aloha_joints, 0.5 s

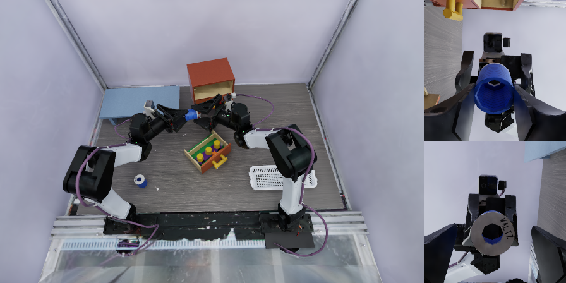R joints 28 110 58 51 -30 89, 393 43 207, 52 85 -2, -1 -2 -100, 82. L joints -14 93 38 52 30 -89, 386 90 209, 72 -69 -5, 6 -2 100, 43. Camera -164 -24 929, 51 0 -86, -1 -100 -1
[-0.241, 1.621, 0.659, 0.900, 0.528, -1.561, 0.47, 0.488, 1.926, 1.005, 0.898, -0.517, 1.552, 0.90]

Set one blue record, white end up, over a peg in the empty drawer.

[-0.241, 1.622, 0.659, 0.900, 0.528, -1.561, 0.00, 0.488, 1.926, 1.005, 0.900, -0.516, 1.552, 0.00]
